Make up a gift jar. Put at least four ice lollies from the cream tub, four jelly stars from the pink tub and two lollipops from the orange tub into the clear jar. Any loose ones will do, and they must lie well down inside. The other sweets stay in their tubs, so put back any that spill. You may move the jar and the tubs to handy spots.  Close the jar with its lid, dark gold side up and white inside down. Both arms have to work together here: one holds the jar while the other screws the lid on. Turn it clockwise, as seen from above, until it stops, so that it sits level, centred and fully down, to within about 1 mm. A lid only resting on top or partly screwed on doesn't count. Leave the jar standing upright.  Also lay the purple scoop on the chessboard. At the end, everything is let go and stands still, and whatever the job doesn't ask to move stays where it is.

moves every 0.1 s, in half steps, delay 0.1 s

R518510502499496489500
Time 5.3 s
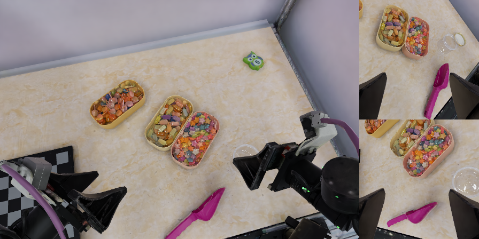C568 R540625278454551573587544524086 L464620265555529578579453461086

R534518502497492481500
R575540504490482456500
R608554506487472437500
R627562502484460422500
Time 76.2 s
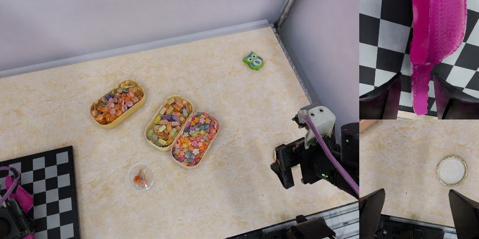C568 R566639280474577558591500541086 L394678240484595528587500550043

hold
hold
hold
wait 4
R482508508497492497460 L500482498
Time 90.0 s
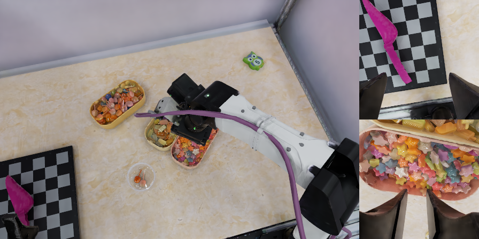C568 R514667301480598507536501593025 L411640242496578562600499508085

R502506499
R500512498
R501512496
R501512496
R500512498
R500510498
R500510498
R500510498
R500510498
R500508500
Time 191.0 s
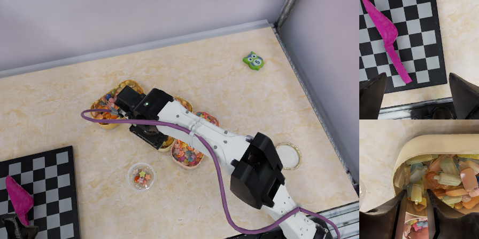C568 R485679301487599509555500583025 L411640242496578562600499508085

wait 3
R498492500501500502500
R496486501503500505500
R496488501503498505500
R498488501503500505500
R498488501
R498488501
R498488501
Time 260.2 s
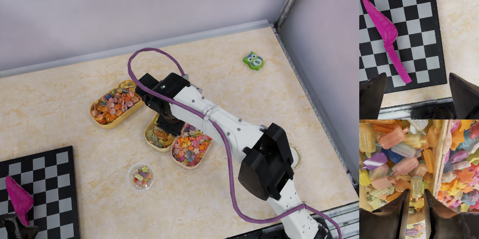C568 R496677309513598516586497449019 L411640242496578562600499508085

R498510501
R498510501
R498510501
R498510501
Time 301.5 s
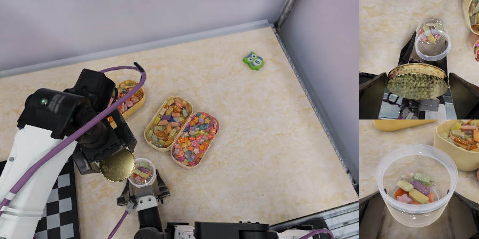C568 R472679276475504597597498525082 L460645280496600507585500553084

R502504500 L538562512496516501490
R502504500 L531550516500514500490
R502504500 L521530515502508499490
R502504500 L518522513502508499490
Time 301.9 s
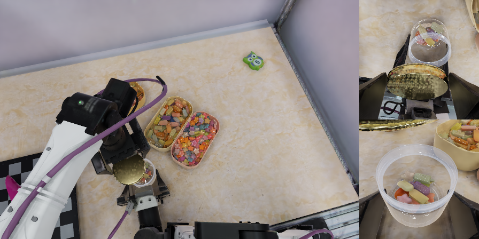C568 R472679276475504597597498525082 L466655280495600502589504546084

R502504500 L516518512502506499490
R500504498 L515520508502506499490
R500504498 L515522506500506500490
R502504500 L513520505
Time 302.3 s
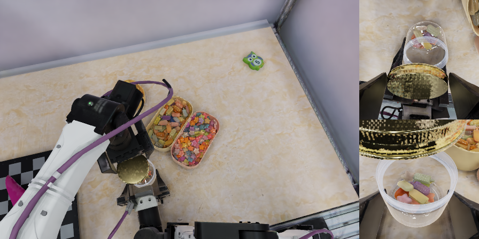C568 R472679276475504597597498525082 L467658281495600501590504543084

R502504500 L513516507500506498490
R502504500 L513516507
R500504498 L511514507500506498490
R502504500 L511512505
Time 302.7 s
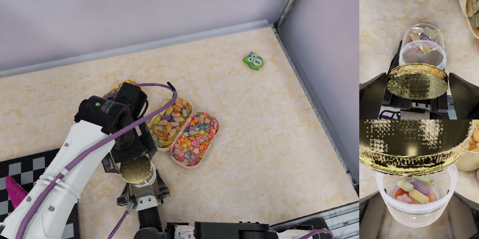C568 R472679276475504597597498525082 L469661281494600501591505541084

R502504500 L509508504
R502504500 L507502504
L505500503
R502504500 L503500503
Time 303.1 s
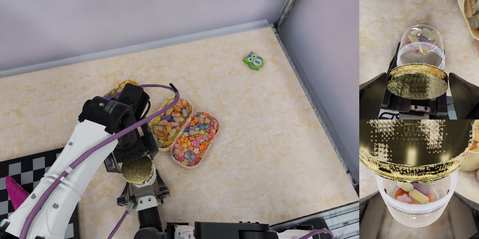C568 R472679276475504597597498525082 L470662282494600501592505540084

R502504500 L503500503
hold
R502504499
R500504498
R502504500
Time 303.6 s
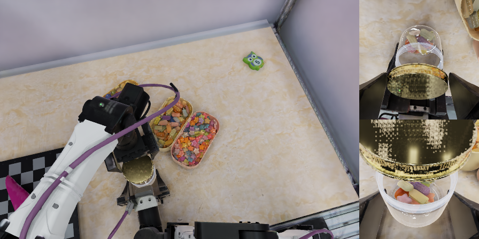C568 R472679276475504597597498525082 L470662282495600501592504540084

L503520497496500499490
R502504500 L506540493492500498490
L504546493490500498490
R500504498 L505542497493500496490
L503532503
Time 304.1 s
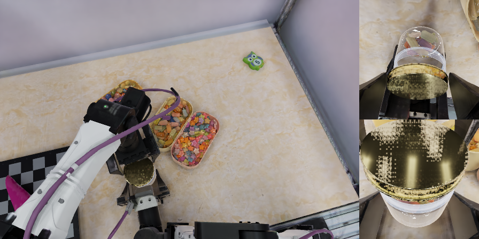C568 R472679276475504597597498525082 L470667280496600497592505539084

R502504500 L501524504499498496490
R502504500 L493516502500482498490
R502504500 L482514498498468500490
R502504500 L484512488498454500490
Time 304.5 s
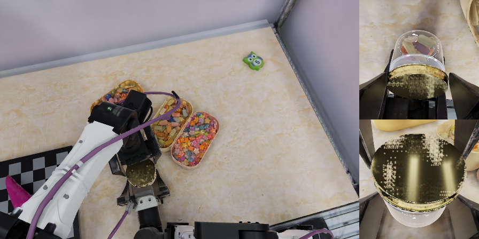C568 R472679276475504597597498525082 L471670280497600497592504540084

R502504500 L488512481498444500490
L499512489496438499490
R502504500 L505512497494436501490
L498512508494434501490
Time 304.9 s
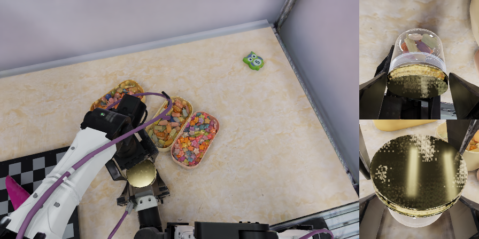C568 R472679276475504597597498525082 L471670279499600498582502558084

L491512512496434501490
L481514503496432499490
L472514497498432500490
L477514486500432500490
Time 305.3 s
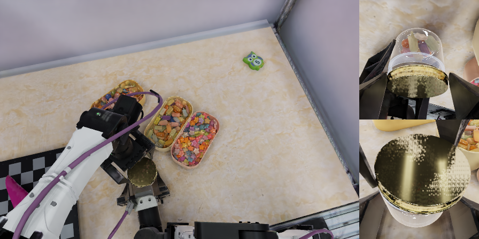C568 R472679276475504597597498525082 L470670279500600495564504577084

L482514481499434504490
L490520489497450505490
L494524499495466505490
R502504500 L493530504495494505490
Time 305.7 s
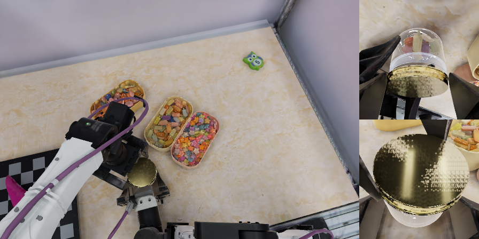C568 R472679276475504597597498525082 L469670278503600497543501590084

R502504499 L490536508495516505490
L489536510495532505490
L491534512494546507490
L493534513496552507490
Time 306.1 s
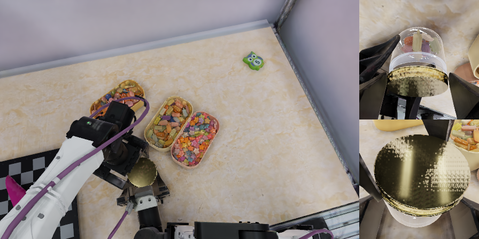C568 R472679276475504597597498525082 L470670278503600496548502588084

L490534514498554510490
L492534515500558510490
L494534517501560511490
L493534519501560511490
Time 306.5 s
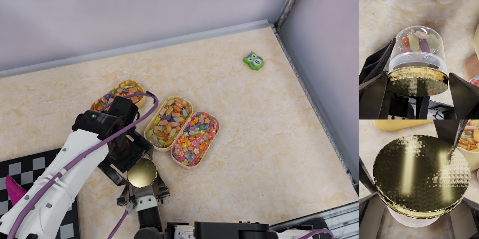C568 R472679276475504597597498525082 L471670278504600494568502573084

L493534521504560509490
L494532523504560509490
L494532523506560510490
L496532526506560510490
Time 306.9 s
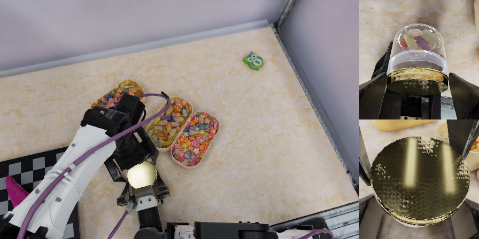C568 R472679276475504597597498525082 L472671278503600493585502552084

L497532528508558508490
R502504500 L499532531508558508490
L500532533509558506490
L502532533509558506490
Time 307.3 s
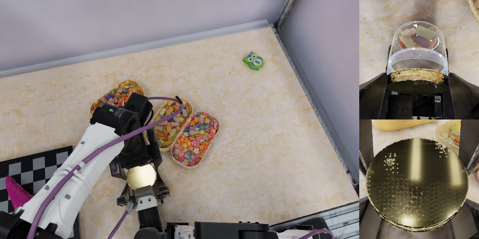C568 R472679276475504597597498525082 L472671277500600492596502527084

L504532534509560504490
L506532534509560504490
L510532535510560502490
L512532536510560502490
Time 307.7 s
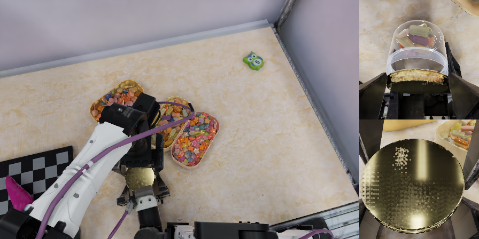C568 R472679276475504597597498525082 L473671277498600492600502500084

L514532536510560500490
L514532536511562499490
L500500500500500500490
L500500500500500500490
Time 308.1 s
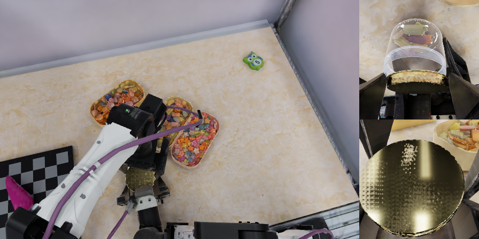C568 R473679276476504597597498524082 L474671276497600492599502484084

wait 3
L500500502
L500498502500496500490
L500492502500492500490
L500486502500488500490
L501482506502490500490
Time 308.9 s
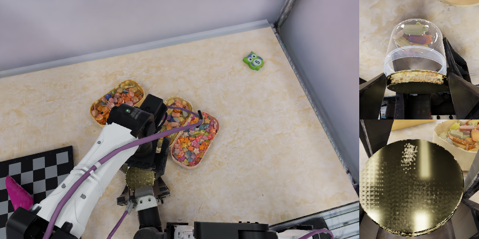C568 R473679276476504597597498524082 L474671276496600492599502484084

L500476508502490500490
L500474508500490498490
L500468510500492498490
L500466510500492498490
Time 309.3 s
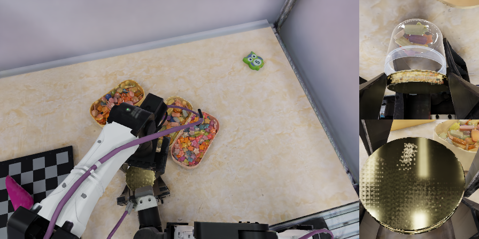C568 R473679276476504597597498524082 L474670277496600492599503485084

L501468506500494498490
L497470503498494500490
L496470501498494500490
L497470503498494500490
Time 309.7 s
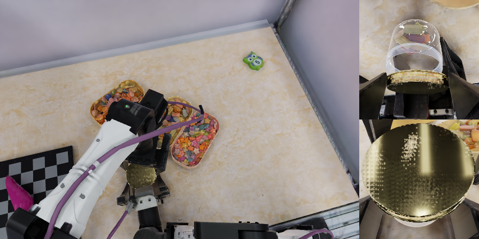C568 R473679276476504597597498524082 L475667278497600493599502485084

L496476501498494500490
L494480499498494500490
L495484497498494501490
L494484499498494501490
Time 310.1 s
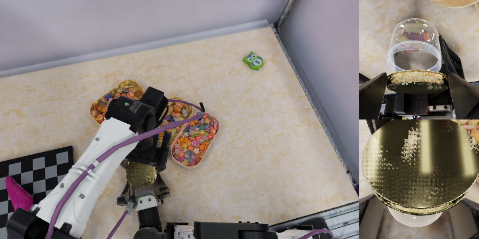C568 R473679276476504597597498524082 L475666279497600494599502485084

L494484499498494500490
L496486501
L496492499
L496494501
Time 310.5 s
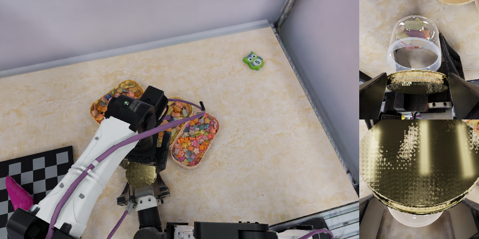C568 R473679276476504597597498524082 L475665278496600493599503486084

L498496501
L500496502
hold
hold
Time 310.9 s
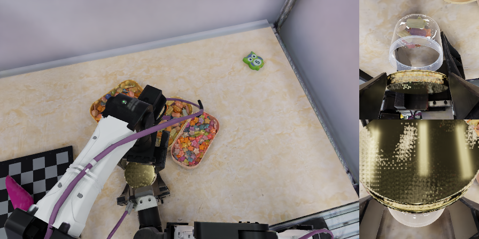C568 R473679276476504597597498524082 L474664278497600492599502488084

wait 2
L493498504
L484496506
L462494513502498500490
L440490518504496499490
L421490522511490499490
L410490521515484499490
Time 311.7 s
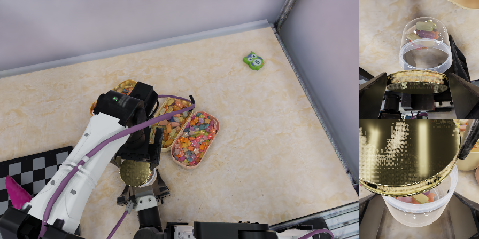C568 R473679276476504597597498524082 L469664281497600492600502492084

L424488514516486500490
L427484521523486499490
L423488526527484500490
L431492522522488501490
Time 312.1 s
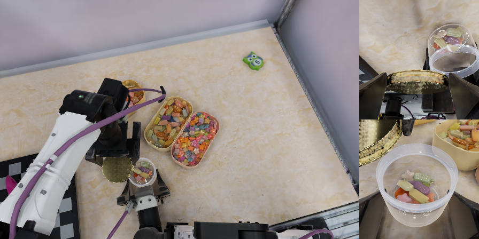C568 R473679276476504597597498524082 L457664283499600496600501504084

L423504526522484501490
L423514528522484501490
L443516521518490502490
L463534518512496503490
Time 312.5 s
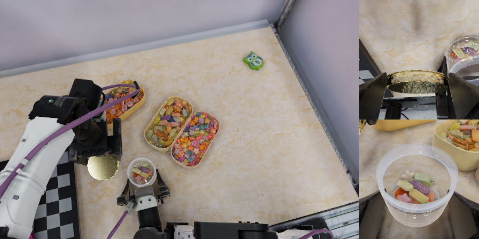C568 R473679276476504597597498524082 L445665285500600501599500516084

L484550515506502501490
L494566509500506502490
L497572505498506501490
L499574506495506503490
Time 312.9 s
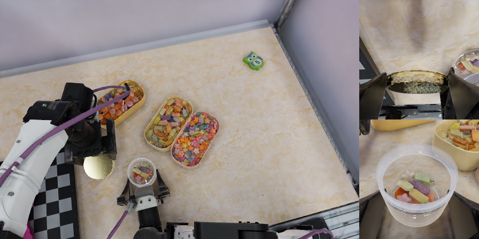C568 R473679276476504597597498524082 L442670286500600503598499518084

L498572501493506502490
L498562501494506501490
L498554500496506501490
L497546497496504501490
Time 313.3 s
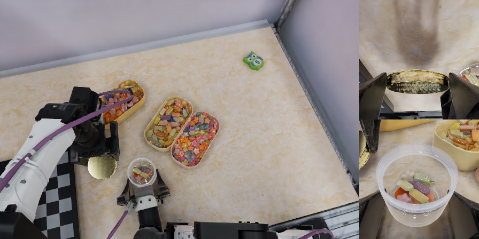C568 R473679276476504597597498524082 L442677287500600500598500518084

L497542495
L497542495
L498538493
L498538491496504501490
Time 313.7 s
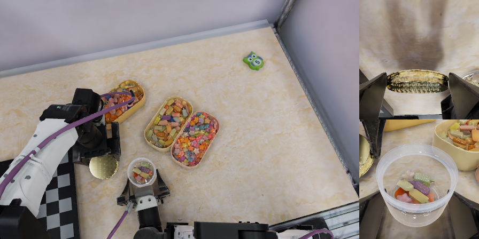C568 R473679276476504597597498524082 L442680287500600500598500518084

L498540491496504501490
L498536491496504501490
L496534491496504501490
L496528491
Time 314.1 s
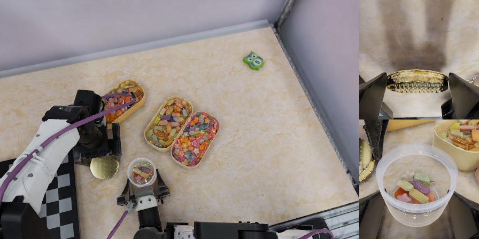C568 R473679276476504597597498524082 L442682287500600500598500518084

L496526491496504499514
L496524491
L496524491496504501500
L498522491
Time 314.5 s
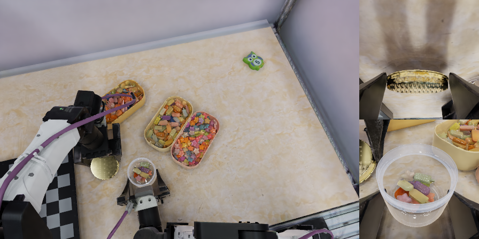C568 R473679276476504597597498524082 L442684287500600499598500517085

L499514496
L498506500
hold
hold
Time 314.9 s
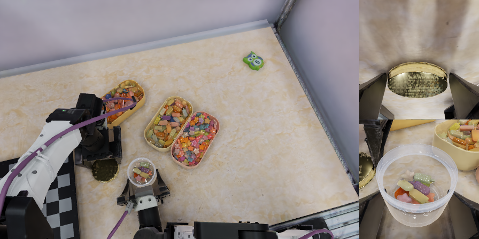C568 R473679276476504597597498524082 L442686286500600498599500516085

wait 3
L501496496
L501496494
L501496496
L501496496
L500494498502500500485
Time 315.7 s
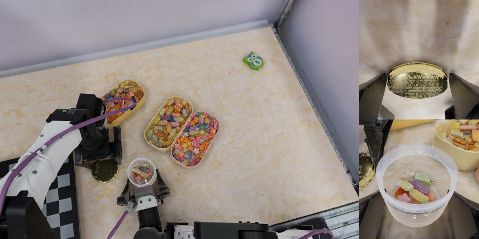C568 R473679276476504597597498524082 L442686286500600498599500516085

L500494498502500500485
L500494498502500500486
L500494498500500500487
L500496498500500500487
L500496498
L500496500
L500496500
L500496500
L502496500
L502496500
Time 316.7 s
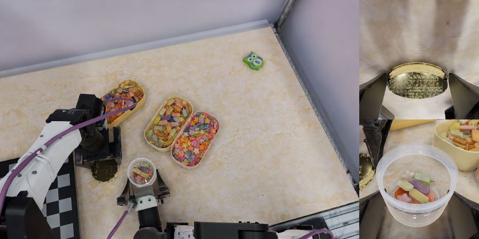C568 R473679276476504597597498524082 L442686286500600498599500516084

L501496502
L500496502
L500496502
L500496502
L501496502
hold
hold
hold
L500496502
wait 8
L500488502
L500480502
L500458502
L501440504
L501412504510500502490
L500392502514500503490
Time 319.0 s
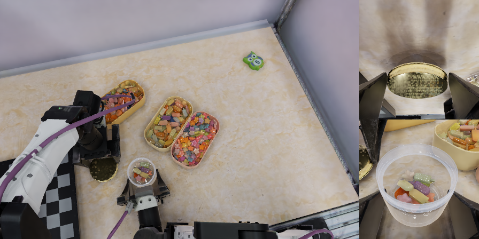C568 R473679276476504597597498524082 L442680287500600499599500516084

L514392495513496505490
L529400493513492505490
L559442486503484505490
L579480478495478503490
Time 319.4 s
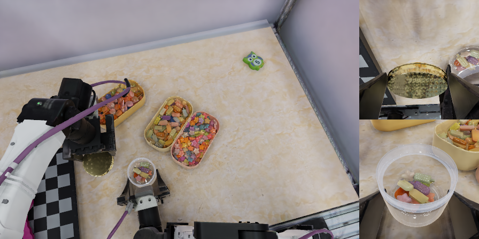C568 R473679276476504597597498524082 L444663288499600509599499517084

L564504481491480502490
L566514483491476502490
L566516490491472502490
L557516495493474502490
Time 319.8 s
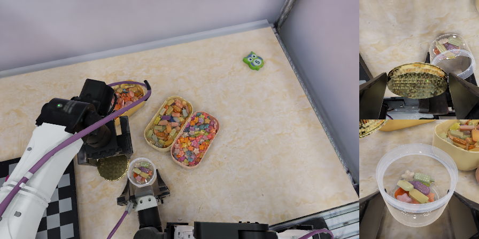C568 R473679276476504597597498524082 L455660284499600507597499523084

L561520496494476501490
L555528495491478502490
L550532496489478503490
L546534497489482503490
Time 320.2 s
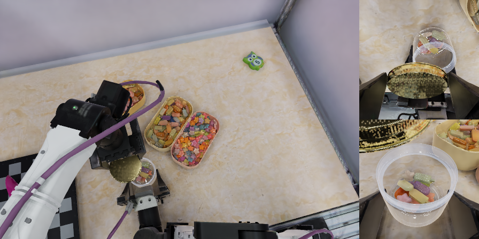C568 R473679276476504597597498524082 L464658282499600507595498532084

L533534500491486504490
L523540499489488503490
L516542502489490503490
L516548502487492501490
